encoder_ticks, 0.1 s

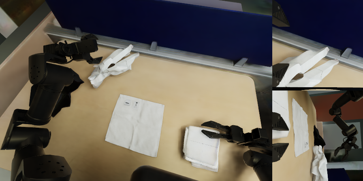R joints -13 -51 34 -58 -60 -32 97, 362 -254 62, -2 100 -8, 100 1 -6, 30. L joints -21 51 2 -114 -29 32 -69, 583 390 255, 78 -9 -62, -61 -32 -72, 86. Camera 143 65 767, 43 12 -89, 26 -97 0
1901,1473,2437,1393,1370,1681,3147,30,1805,2627,2069,754,1718,2416,1268,86

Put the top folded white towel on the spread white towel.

1895,1484,2439,1409,1373,1676,3156,29,1805,2627,2069,754,1718,2416,1268,86
